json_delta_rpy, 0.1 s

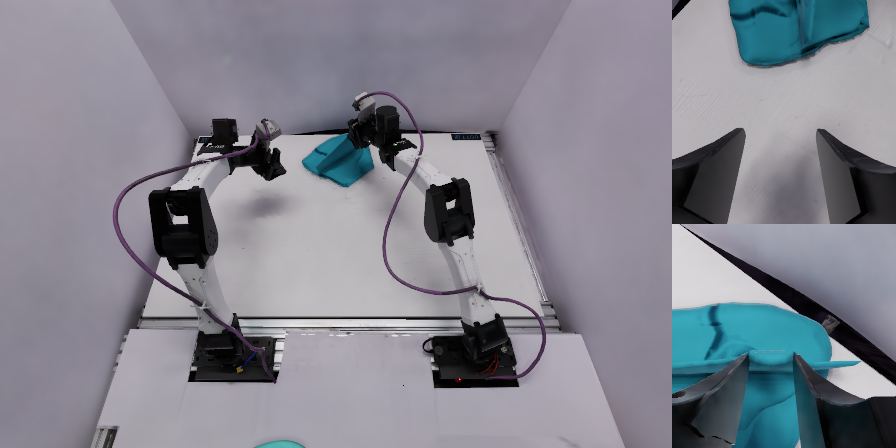R 667 -20 132, 78 57 -28, 61 -78 12, 37. L 527 222 138, 54 -67 -52, -78 -62 -2, 61. Camera -123 25 859, 51 2 -86, 0 -100 -2

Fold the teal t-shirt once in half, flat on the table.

{"right": {"position": {"x": -7.3, "y": -5.0, "z": 1.1}, "rotation": {"roll": -1.1, "pitch": 1.6, "yaw": 0.0}, "grip": 0.00}}
